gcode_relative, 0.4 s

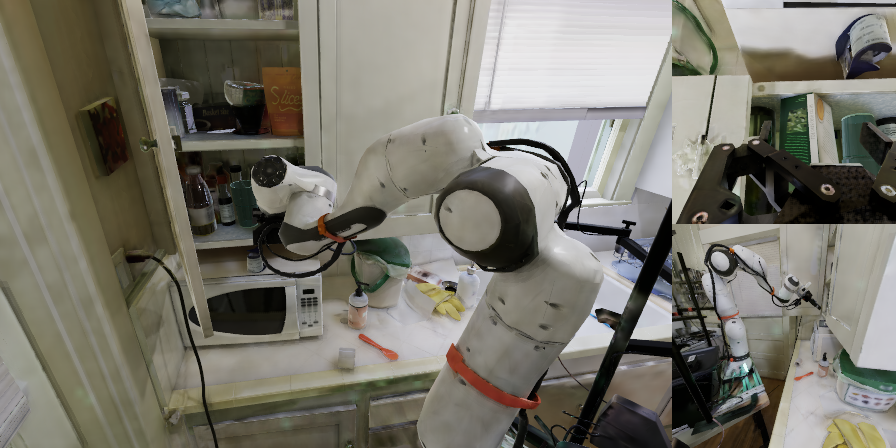R 614 -146 429, 54 -53 -66, 71 71 1, 88. Camera -63 431 824, 58 -71 -41, -77 -63 0

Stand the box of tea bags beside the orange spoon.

G91 G1 X-0.1 Y-0.3 Z0.9 A-0.2 B-0.5 C0.2 S87.8
